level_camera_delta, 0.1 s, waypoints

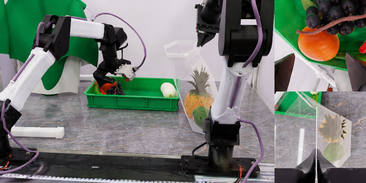R 200 203 998, -14 70 70, 98 18 2, 1. L -127 413 1284, 8 91 40, -52 38 -77, 84. Camera 489, 0 35 94, 100 0 0

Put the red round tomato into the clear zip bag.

R500500501500500500499 L504526512501498498501
